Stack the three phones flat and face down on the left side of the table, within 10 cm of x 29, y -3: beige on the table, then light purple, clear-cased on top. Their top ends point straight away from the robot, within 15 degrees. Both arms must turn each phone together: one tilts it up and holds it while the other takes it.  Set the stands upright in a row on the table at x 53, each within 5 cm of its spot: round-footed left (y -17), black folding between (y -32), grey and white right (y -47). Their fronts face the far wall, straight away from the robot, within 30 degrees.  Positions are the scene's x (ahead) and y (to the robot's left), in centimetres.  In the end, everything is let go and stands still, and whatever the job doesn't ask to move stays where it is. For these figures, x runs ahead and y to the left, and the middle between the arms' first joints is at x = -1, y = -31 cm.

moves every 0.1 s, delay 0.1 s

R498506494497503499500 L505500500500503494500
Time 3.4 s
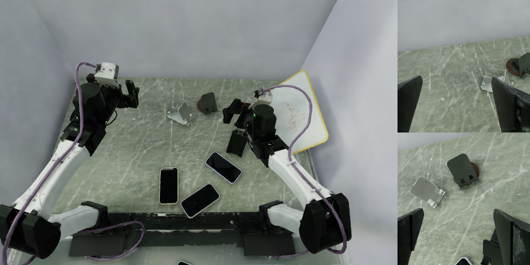C558 R541685389478528593593535511088 L443656392519512597598498481087

R495513487494505498500 L511500499500506488500
R480523472491506496500 L517507498499511478500
R468529459488507496500 L520512498498514470500
R457532447487507495500 L520519498496516465500
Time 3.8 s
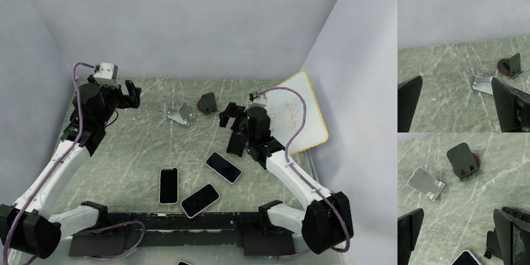C558 R534691382478536591594533510088 L446659392526512596596484476087

R454532444487507495500 L522516497495518462500
R454534443486508495500 L523514496495519462500
R453536445486508494500 L524515496493520462500
R452535446485508494500 L523517495492520463500
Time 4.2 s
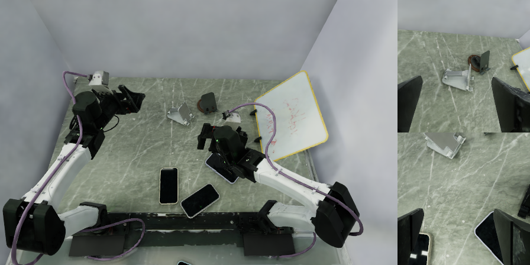C558 R514703361477552582596528510088 L449668392541509591581451468087

R448527448487508495500 L523516494491520464500
R446523449488507496500 L521516493489520465500
R446523448488507495500 L521515493489521466500
R448526450489506494500 L519516492487521467500
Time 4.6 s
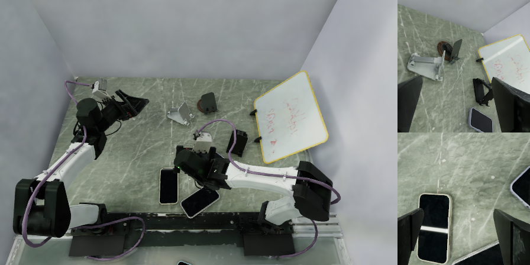C558 R493714342479566572597522509088 L454678392556507582556423468087

R450526452490505493500 L519518491486521468500
R463525464493504493500 L518519490484521470500
R473524475496503492500 L517518489483521472500
R489518488498503493500 L516519490482520474500
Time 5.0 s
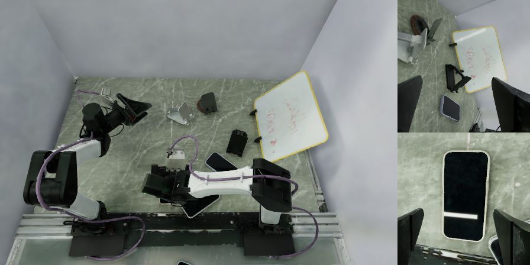C558 R477724328484574565599516507088 L459689392571504571526406479087

R496512495500502494500 L515521490481519476500
R500504499501502497500 L517518489484517481500
R500498499 L519513490487516485500
R499495500 L519502490495512491500
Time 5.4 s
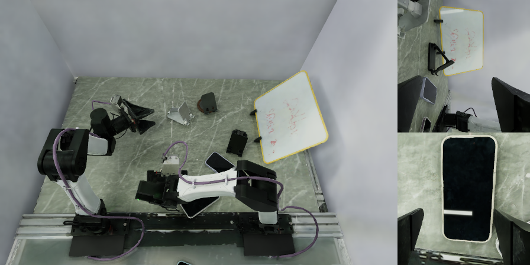C558 R477729327487576564599512505088 L462701390580504560505400501087

R500495500 L519495492500510495500
R500495500 L515491493503507498500
R500495500 L509492495503505499500
R499495500 L505494497503503499500
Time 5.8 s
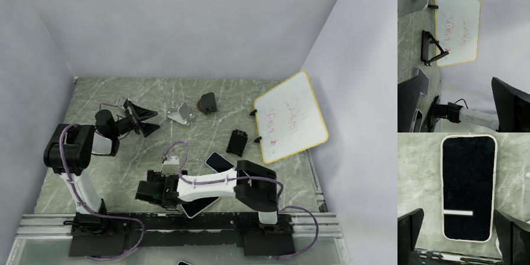C558 R477729327488576564599512505088 L466701389584503554501400503087

R499496501 L503494498503502499500
R501498502 L503494498503502499500
R503500503 L503495498503502499500
R502500502 L503496498502502499500
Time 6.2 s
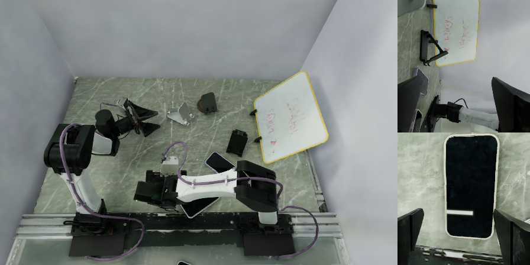C558 R476728327488575564599512505088 L466700389584501554500400502087

R501500502 L503497498
L502499499
hold
hold
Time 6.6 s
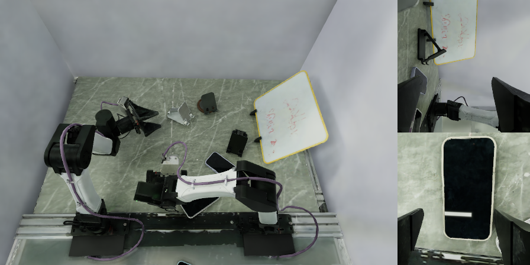C558 R477728327489575565599511505088 L467699388585500553500400500087

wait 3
R500504500499500499500
R501508500499500497500
R503517499499500495500
R505524499499500493500
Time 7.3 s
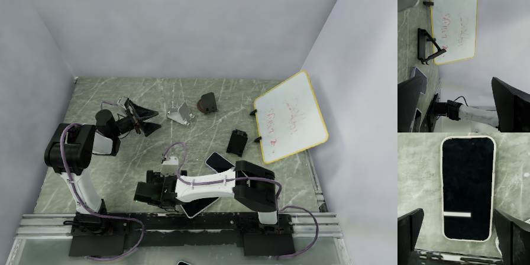C558 R477730327490575565600509505088 L467699388585500553500400501087

R507526499498500492500
R507526499498500492500
R506519499499500494500
R505513499499500496500
